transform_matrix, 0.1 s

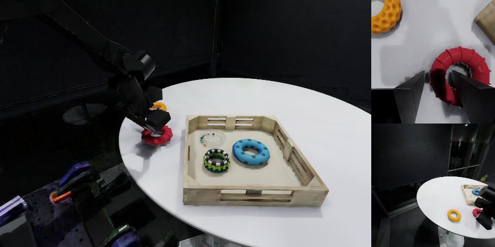R 417 148 21, 33 3 -94, 11 -99 1, 44. Camera 132 -323 367, 58 62 -52, 73 -68 -1
matrix: 0.937 0.106 0.333 0.417 0.103 -0.994 0.028 0.148 0.334 0.008 -0.942 0.021; gripper: 0.044

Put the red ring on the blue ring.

matrix: 0.937 0.106 0.332 0.418 0.103 -0.994 0.028 0.149 0.333 0.008 -0.943 0.015; gripper: 0.031
